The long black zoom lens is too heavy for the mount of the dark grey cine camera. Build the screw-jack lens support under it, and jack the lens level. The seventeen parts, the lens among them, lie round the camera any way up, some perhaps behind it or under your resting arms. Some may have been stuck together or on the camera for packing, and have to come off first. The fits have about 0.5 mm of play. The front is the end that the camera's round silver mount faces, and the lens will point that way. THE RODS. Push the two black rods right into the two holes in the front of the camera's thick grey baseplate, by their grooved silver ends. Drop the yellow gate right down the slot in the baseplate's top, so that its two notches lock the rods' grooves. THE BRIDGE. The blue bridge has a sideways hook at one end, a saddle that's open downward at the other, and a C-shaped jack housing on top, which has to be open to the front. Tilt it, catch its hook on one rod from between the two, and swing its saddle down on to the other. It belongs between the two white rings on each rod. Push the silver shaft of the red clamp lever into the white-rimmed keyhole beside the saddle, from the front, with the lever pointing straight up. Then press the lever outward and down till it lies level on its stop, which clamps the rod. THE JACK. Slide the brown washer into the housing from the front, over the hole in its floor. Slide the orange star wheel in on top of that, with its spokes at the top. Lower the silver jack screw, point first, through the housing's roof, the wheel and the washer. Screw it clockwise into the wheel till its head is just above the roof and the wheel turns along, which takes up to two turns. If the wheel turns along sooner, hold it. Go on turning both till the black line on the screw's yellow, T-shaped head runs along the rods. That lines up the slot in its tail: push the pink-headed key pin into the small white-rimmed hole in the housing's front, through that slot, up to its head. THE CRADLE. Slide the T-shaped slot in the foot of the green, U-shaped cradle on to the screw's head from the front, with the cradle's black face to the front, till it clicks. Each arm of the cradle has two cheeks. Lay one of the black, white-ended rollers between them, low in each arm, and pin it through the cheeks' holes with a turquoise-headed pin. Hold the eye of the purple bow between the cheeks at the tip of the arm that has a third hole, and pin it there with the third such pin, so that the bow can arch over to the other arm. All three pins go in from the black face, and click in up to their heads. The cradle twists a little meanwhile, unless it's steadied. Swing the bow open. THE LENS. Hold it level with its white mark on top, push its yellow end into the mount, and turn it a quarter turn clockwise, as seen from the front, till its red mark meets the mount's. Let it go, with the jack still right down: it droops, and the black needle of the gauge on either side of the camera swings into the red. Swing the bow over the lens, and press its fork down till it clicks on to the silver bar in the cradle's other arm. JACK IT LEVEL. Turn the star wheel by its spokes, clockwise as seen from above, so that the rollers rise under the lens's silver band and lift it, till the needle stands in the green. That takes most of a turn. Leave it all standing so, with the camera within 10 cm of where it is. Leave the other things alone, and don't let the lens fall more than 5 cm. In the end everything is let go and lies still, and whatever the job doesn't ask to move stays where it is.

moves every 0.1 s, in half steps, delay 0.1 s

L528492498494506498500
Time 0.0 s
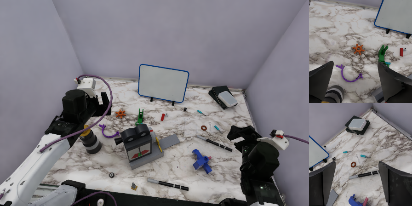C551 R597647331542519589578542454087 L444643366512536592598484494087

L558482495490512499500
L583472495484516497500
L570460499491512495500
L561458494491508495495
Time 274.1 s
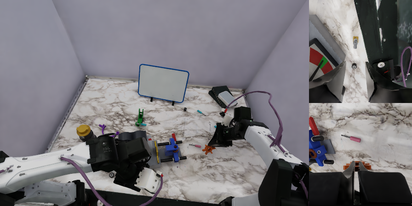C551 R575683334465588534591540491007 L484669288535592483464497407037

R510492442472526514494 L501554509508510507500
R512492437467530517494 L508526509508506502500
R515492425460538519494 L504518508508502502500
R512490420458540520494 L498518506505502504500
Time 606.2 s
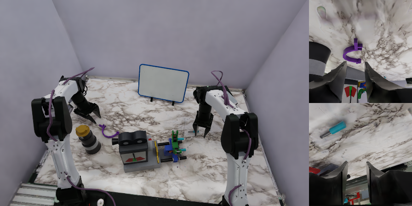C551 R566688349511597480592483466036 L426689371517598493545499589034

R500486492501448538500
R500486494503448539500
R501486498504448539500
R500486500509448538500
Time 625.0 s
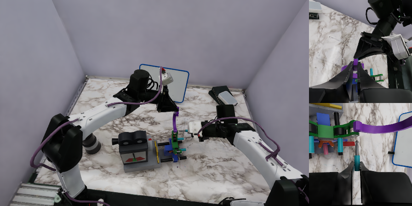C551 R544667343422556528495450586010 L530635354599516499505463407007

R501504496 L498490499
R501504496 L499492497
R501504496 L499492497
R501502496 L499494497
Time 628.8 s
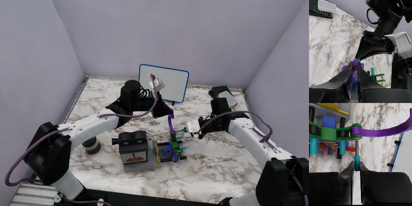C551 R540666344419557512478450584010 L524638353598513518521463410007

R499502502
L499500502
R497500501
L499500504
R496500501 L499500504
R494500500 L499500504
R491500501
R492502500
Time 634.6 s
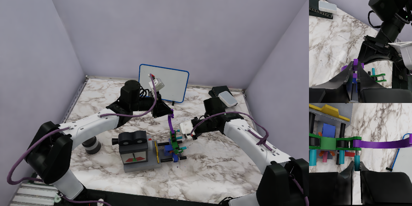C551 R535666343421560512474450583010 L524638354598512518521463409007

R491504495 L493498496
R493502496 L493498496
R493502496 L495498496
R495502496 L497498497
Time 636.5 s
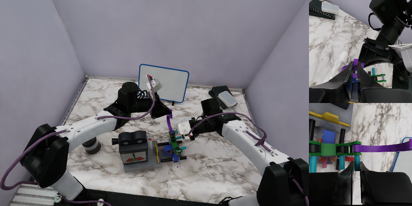C551 R531666342419558511475450583010 L522638353597511521524464410007

R494504498
R494504498
R495502496
R497504497
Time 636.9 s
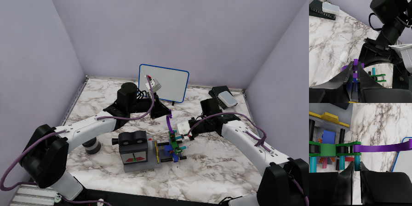C551 R531666342420559511475450583010 L522638353597510522524464410007

R497504497
R497504497
R497504497
R497504497
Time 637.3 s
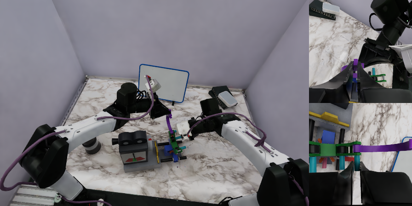C551 R531666342420559511474450583010 L522638353597510522524463410007

R501504498 L506500502
R503504499 L510500503499502502494
R506504502 L511500504
R508504502500500500490 L513500504499504504494
R508504502500500500514 L513500504
R508504502500500500513 L513500504
R508504500500500500512 L514500502
R508502502 L513502504
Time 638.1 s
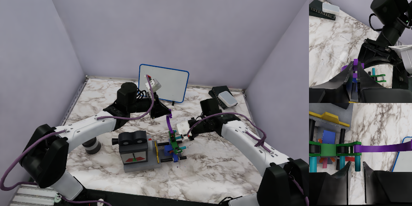C551 R531666342420559511474450583022 L522638354597510522524463410007

R505502504 L511502504
R505500504 L506500502
R503500503 L504500501
R518494503 L503500503502502501494
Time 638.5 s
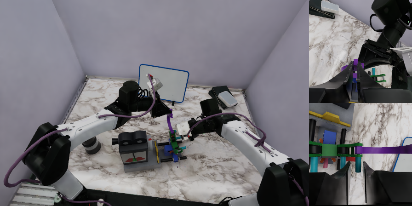C551 R531666342420560511474450583022 L523638354597512520523462410007

R533488502500498500500 L505500506500502500494
R549482503 L506502508496504501494
R551474504 L506502508496504501494
R544468506 L505500506494504500494
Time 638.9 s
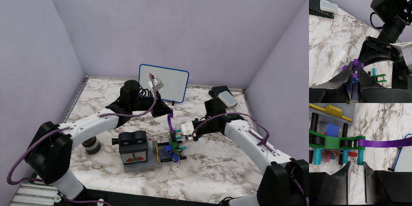C551 R538666342421560511474451583023 L524639355597513519522462410007

R529472503
R512478502 L502504507490504499494
R502484501 L505506512484506497494
R499486504 L505510518480508498494
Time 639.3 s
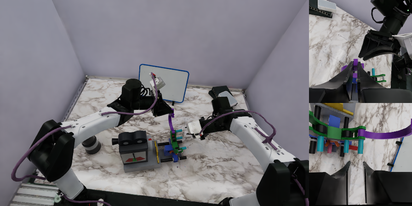C551 R541665341421560509473451583023 L526639355598513516520461410007

R498484508 L502512520478508497494
R499484510 L502510515480508498494
R498484512 L502510515480506498494
R499484510 L502510515480506498494
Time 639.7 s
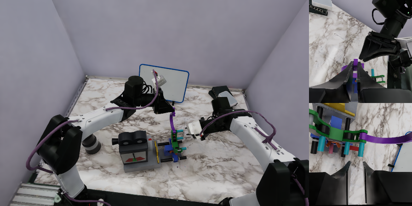C551 R541664341420560509472451583023 L527640358599513510515454413007

R500490506 L500512515480506498494
R499496502 L499508510484504499494
L496506507487500500494
L495504503492500500494
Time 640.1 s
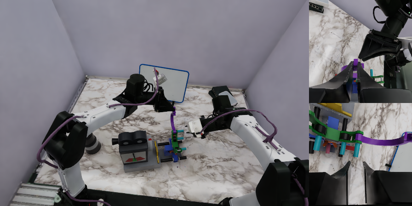C551 R541663342420559510473450582023 L528641359599513506512448415007

L495504503492498500494
L495504503492498500494
L495504503492498500494
L495504503494498500494
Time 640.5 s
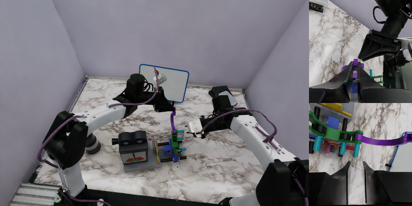C551 R541663342420559510473450582023 L527641360599513506512447416007

L495504503
L497504501
hold
hold
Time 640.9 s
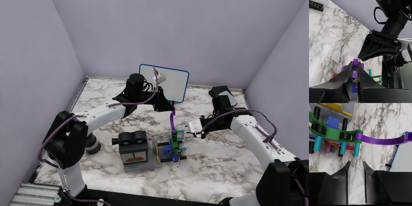C551 R541663342420559510473450582023 L527641360599513507513445417007

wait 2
L498502499500500500518
L498502499500500500518
L500502500500500500516
hold
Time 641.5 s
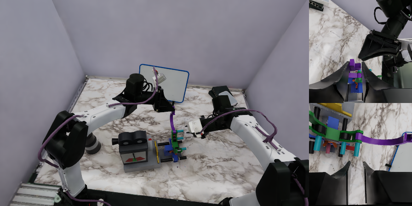C551 R541663342420559510473450582023 L527641360599513507513445417024

hold
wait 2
L480498496500502500505
L466494496500502500505
L459492496
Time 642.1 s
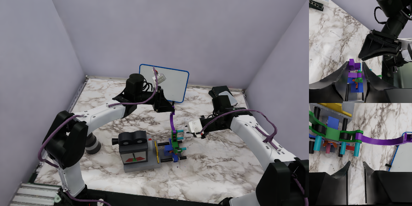C551 R541663342420559510473450582023 L526643360599514506513444418028

L458480493504500499540
L464468487507502498540
L468462482507502498540
L471462485509502499521
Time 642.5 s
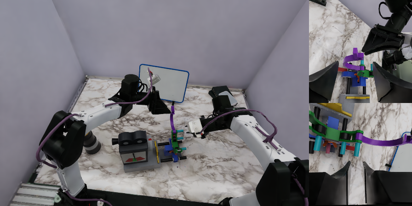C551 R541663342420559510473450582023 L520643361599514507514443419070

L473470485506502500517
L473476487504502499507
L473478485
L475478486
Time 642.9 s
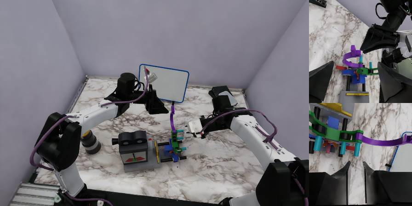C551 R541663342420559510473450582023 L517642361599514507514443419086

L481476486506502500500
L488476486506502500500
L492478487506502500500
L491480489
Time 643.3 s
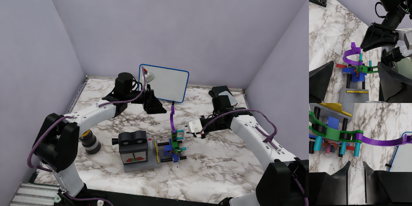C551 R541663342420559510473450582023 L516641361599514507514443419086

L491480489
L493480489
L493482489
L496488492
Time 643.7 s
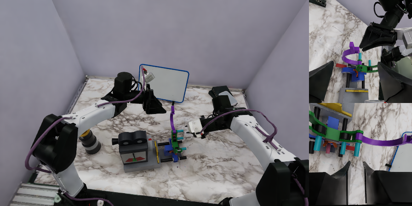C551 R541663342420559510473450582023 L515639360599513507513445418086

hold
L500506500
L501508503
L501506503
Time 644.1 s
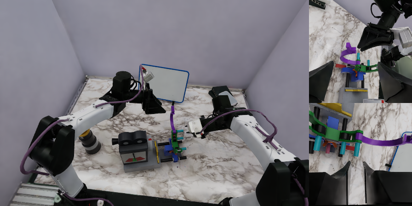C551 R541663342420559510473450582023 L515638359599513507513446417086

L501504503
L501504503
L501504503
L501504503
L501504503
L501504503
L501504503
L501504503
L501504503
L501504503
L501504503
L501504503
hold
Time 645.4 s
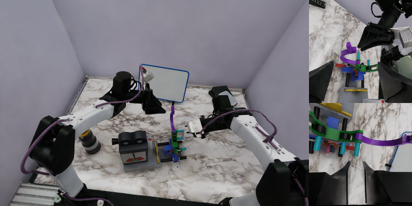C551 R541663342420559510473450582023 L515639359599513507513445417086

hold
hold
hold
R514516502489502501506 L501528498489502509481
R527530502478504504506 L501556496476502518481
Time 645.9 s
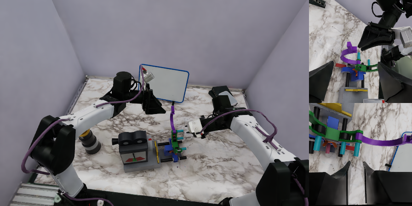C551 R541663342420559510473450582024 L515639359599514506513445417083

R525550501466506508505 L502584494464504527466
R518560495457506512500 L502594492461504532479
R504560487453504515500 L504588489461506532465
R497556484451504516500 L505584485463506530479
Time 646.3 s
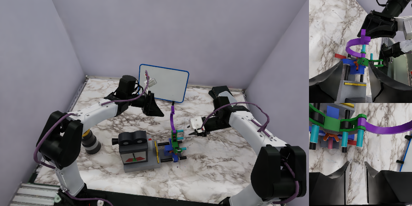C551 R545673344419559503478465591028 L515654359596528502521432430044

R498554487450506518500 L504584480463506532473
R498552487450508518500 L506588473461506532486
R494548486452508519500 L507588464460506534484
R490544484457508518500 L509586459461508532492
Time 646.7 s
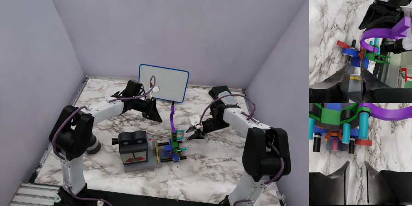C551 R546684344416554493482485597028 L515669357591541493531423444015

R490522484469506513500 L506554468474506523495
R484516484476506511500 L508548469476506522500
R481512488481504509500 L510544469477506520500
R481510488484504510500 L512530476484506516500
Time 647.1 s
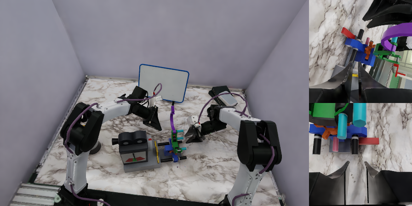C551 R545688343414550489485496599028 L515679353585550485539419456009

R474520488487502508500 L519536474485506514491
R468522488492502506500 L520530475488504511491
R469518486492500506500 L521516481491504508500
R476514482492500506500 L526512485494502505500
